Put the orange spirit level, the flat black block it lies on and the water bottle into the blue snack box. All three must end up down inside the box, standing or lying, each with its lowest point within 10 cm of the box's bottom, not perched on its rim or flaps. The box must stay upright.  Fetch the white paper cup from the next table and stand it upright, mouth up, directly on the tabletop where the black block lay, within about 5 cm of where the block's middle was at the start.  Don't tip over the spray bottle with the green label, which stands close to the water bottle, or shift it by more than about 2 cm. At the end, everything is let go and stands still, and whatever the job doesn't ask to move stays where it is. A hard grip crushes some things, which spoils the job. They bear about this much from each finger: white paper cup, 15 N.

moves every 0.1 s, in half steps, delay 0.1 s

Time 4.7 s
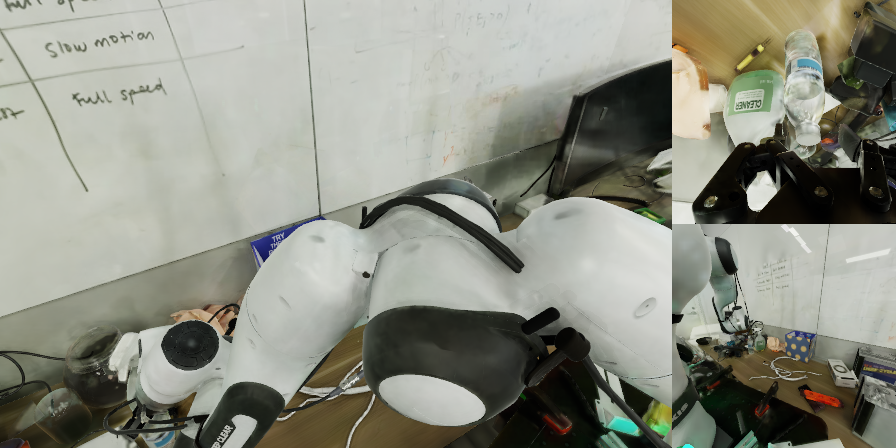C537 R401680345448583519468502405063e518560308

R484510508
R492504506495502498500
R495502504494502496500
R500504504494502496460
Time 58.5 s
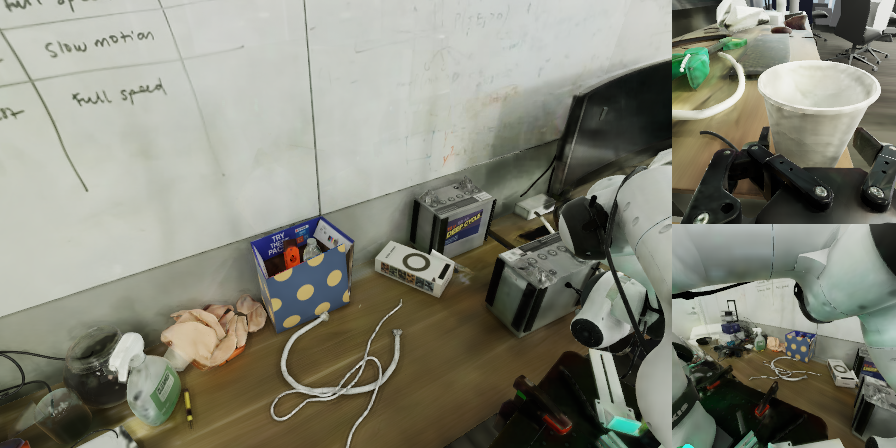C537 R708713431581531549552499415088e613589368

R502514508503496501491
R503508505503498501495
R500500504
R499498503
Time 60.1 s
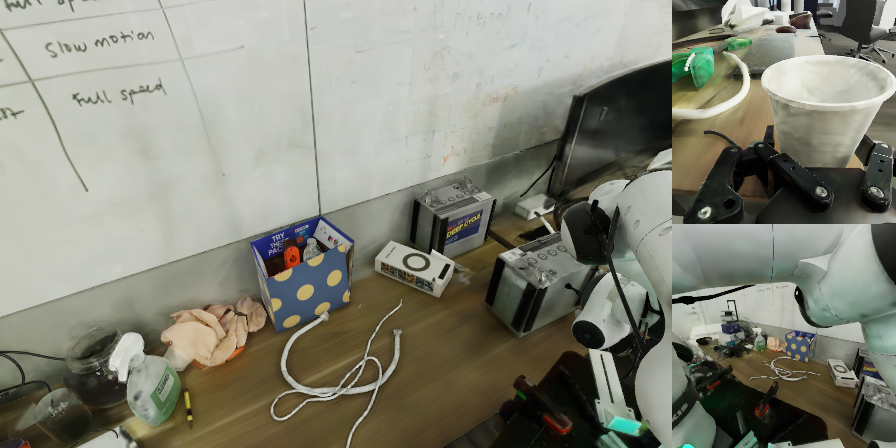C537 R709714434580531551554500416080e614591368

R496454491
R493448490
R493444490
R492430488
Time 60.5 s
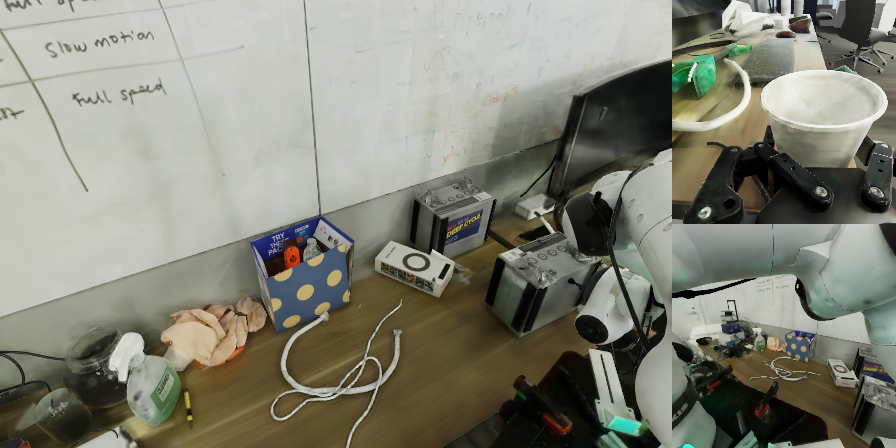C537 R710709434580530551554501416080e613586369

R492418488
R491408486
R489402487
R489416483
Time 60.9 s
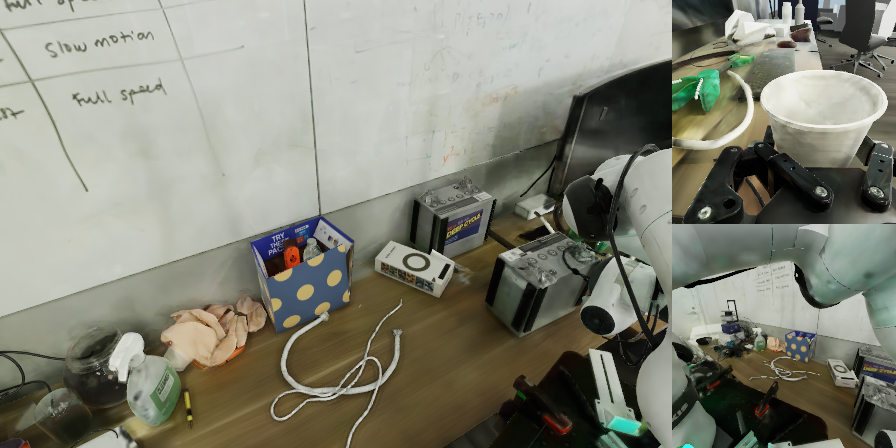C537 R710699435580529552554500416080e611579369

R489432481
R490456480
R490474480
R492486484
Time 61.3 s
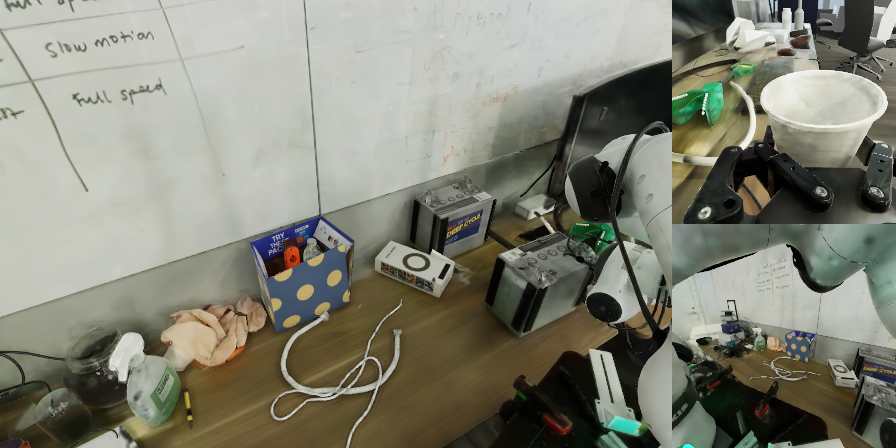C537 R710691435580530552554500416080e610571369

R493490486
R492490488
R493490490
R494490492
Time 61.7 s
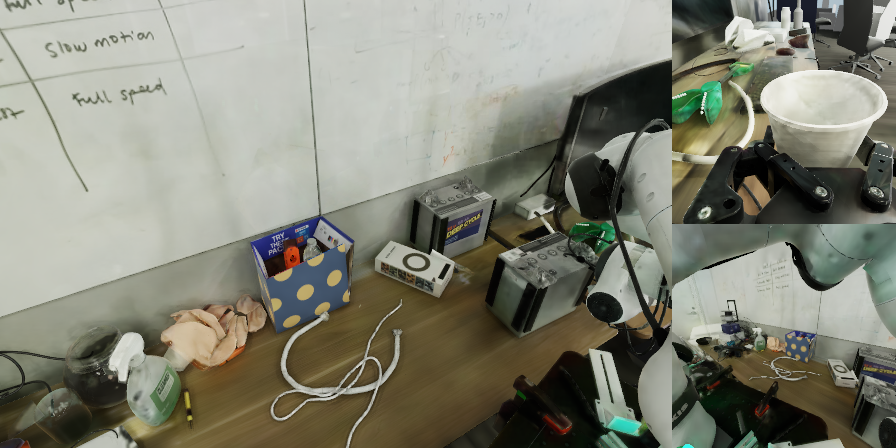C537 R709690433580530551554500416080e609570369

R496492495
R498494496
hold
hold
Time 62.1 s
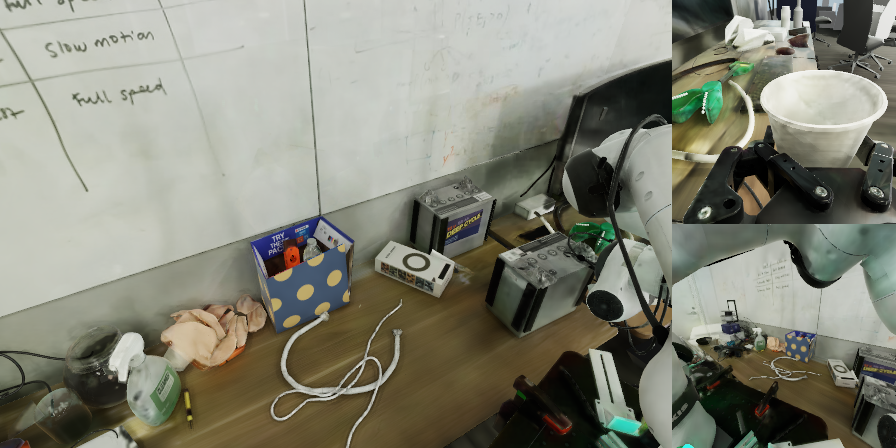C537 R708689433580531551554500416080e608568369

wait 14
R503488501
R504476500
R503438496
R498404492
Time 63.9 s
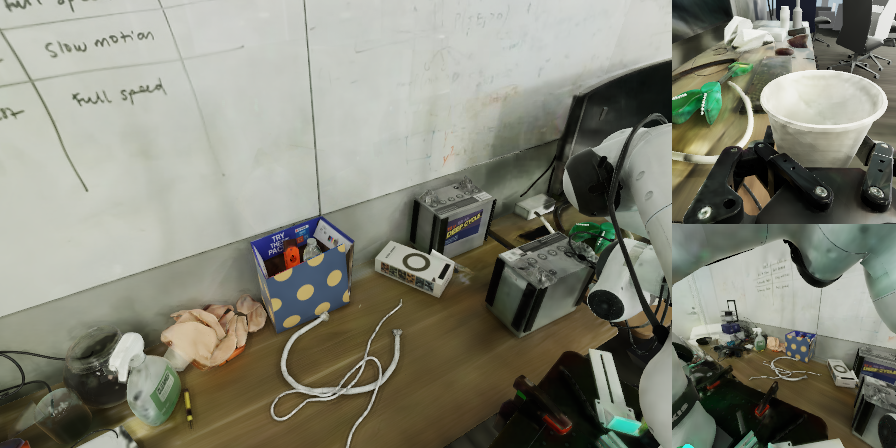C537 R709688433581531551553500415080e608567368

R485370483499502503500
R469348473499504503500
R443344461497506504500
R424348453496506502500
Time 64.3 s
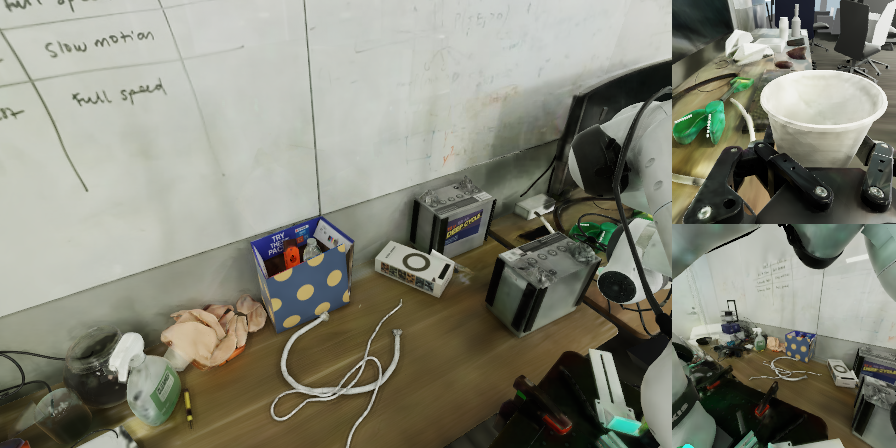C537 R710672433581530550553501415080e605556366

R392376439495506503500
R368400426495508503500
R345428415496508500500
R332440411495508498500
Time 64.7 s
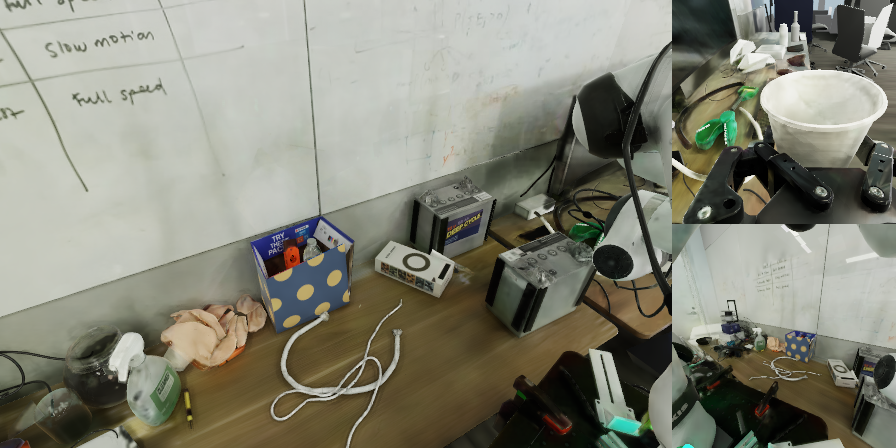C537 R696655429581531550552502414080e596538358

R328446408496506497500
R330446407497506495500
R335444407497506495500
R339442407497508495500
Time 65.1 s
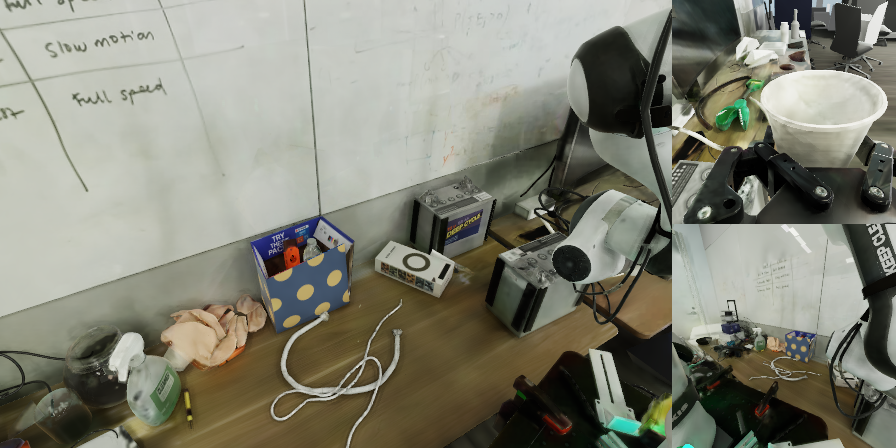C537 R671650421581532549551502414080e585525347

R338446410496508495500
R338448414496506495500
R338460423496506495500
R338470432496504495500
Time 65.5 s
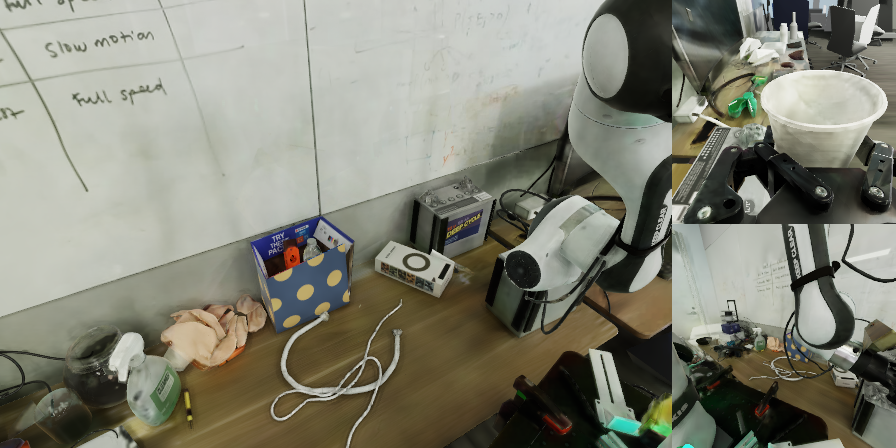C537 R645645412582532547549502413080e579516336

R339484443496504495500
R340494451495504494500
R340500455495504494500
R341502462497504493500
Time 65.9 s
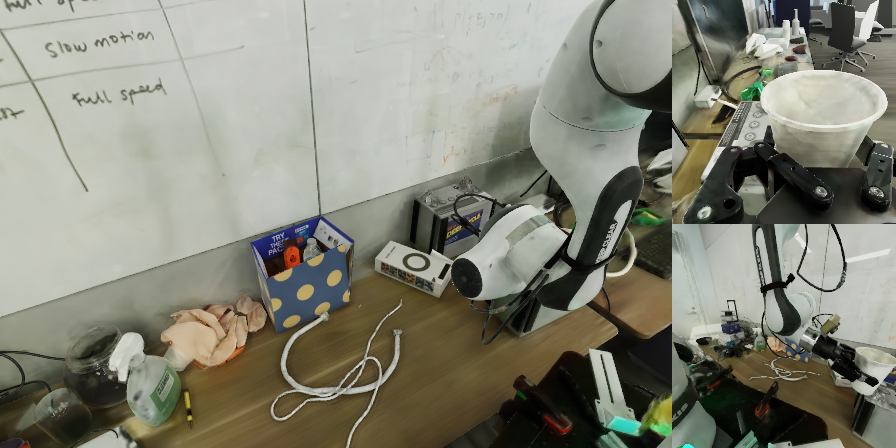C537 R618645406582533547549503413080e573513329

R341504471496504491500
R341508475496504491500
R345518478496506491500
R350524480495506489500
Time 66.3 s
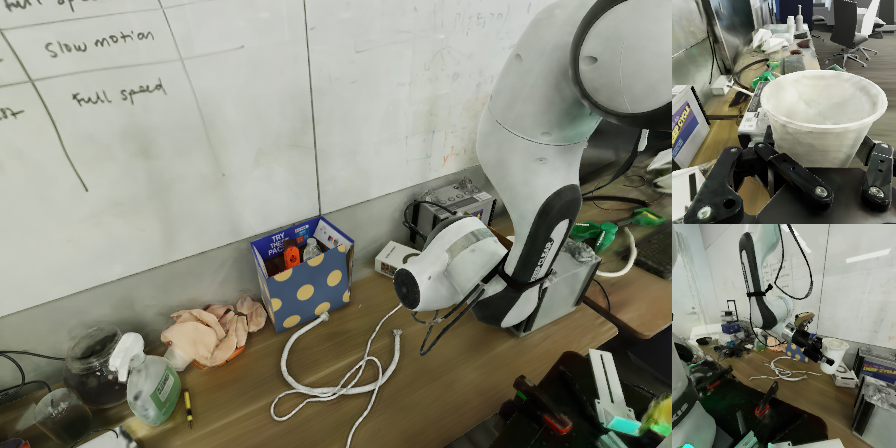C537 R592646402581534548550504413080e564515326

R380552487495506489500
R408578494495506489500
R452616501497506488500
R482642509497508488500
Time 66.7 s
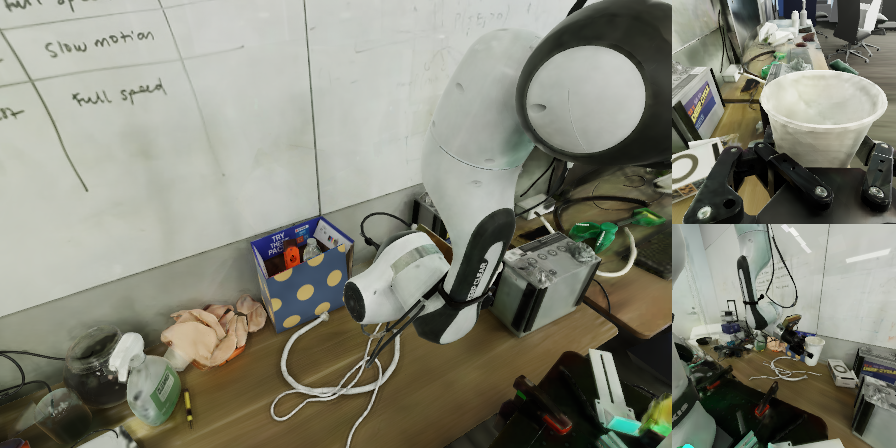C537 R572653401580535548551503414080e554523328

R499662512499508489500
R502674513498508492500
R504672513499508494500
R504666513498506496500
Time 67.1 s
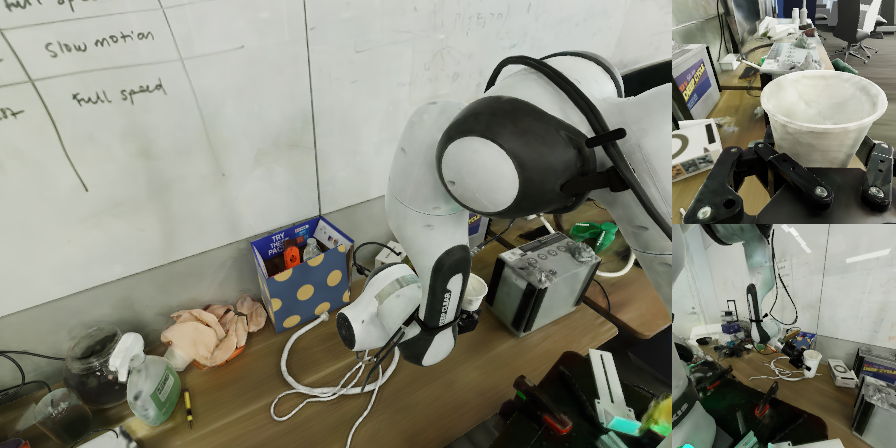C537 R571674402582532548550501413080e543540337

R505656511498506496500
R506648508e465642528
R504632505e472630520
R506618504
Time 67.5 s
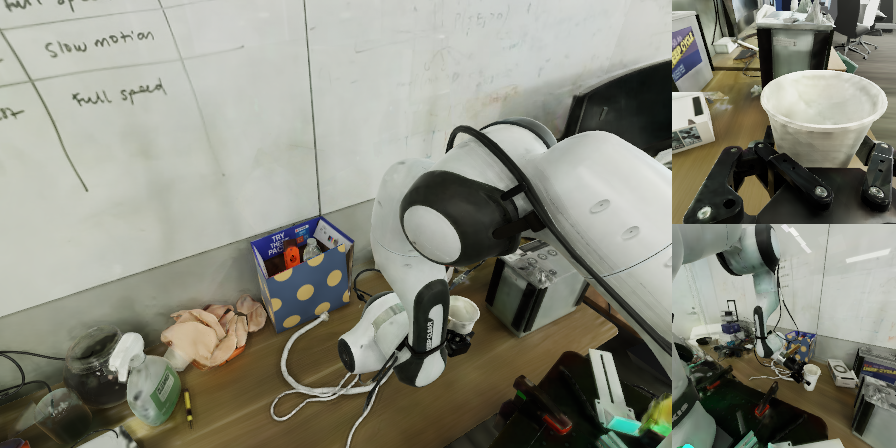C537 R571696404582532547549500413080e538559343

R505596502501506497500
R506578499501506497500
R506562499501506497500
R507554497501506497500
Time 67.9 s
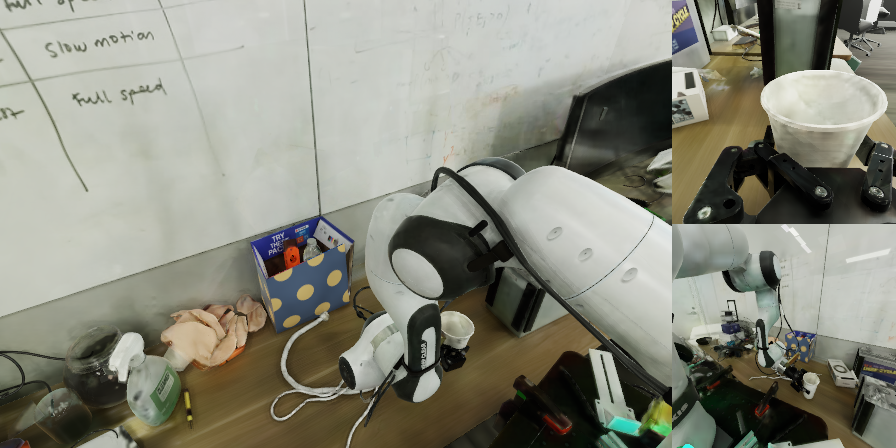C537 R571709405582532548550500413080e536573345

R509542496501506497500
R509534496499508498500
R510522493499508498500
R510514493499508498500
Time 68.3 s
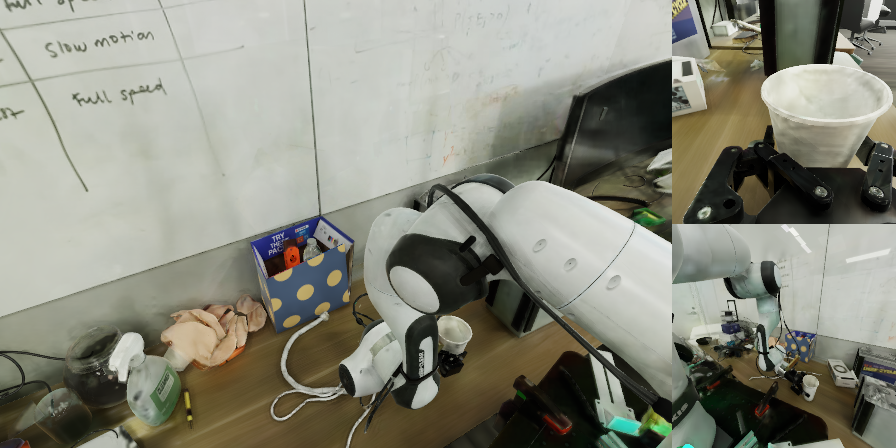C537 R571715405582532548550501414080e535578345

R510508493499506498500
R511506490499506498500
R511506490498506496508
R511506490498506496508
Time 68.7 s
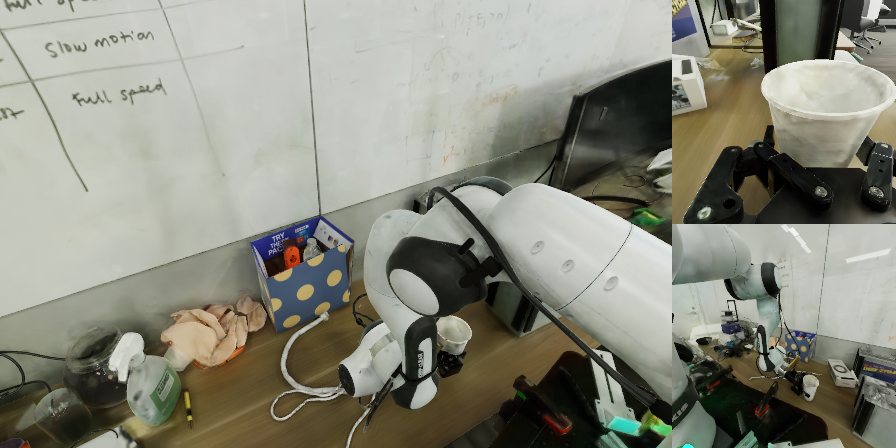C537 R571715405582532548550501413081e535580345

R510504493498506496506
R506502495
R504498498
hold
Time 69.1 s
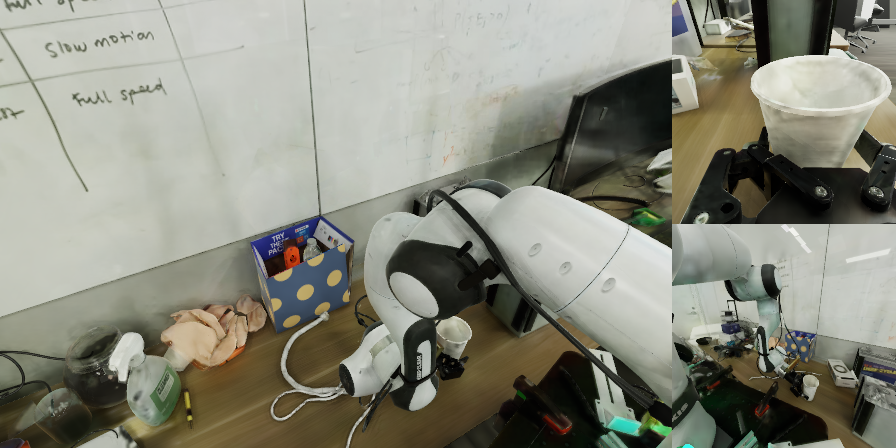C537 R572717404583532545547501412088e535581345

R500494500
R500494500
R500496500
hold
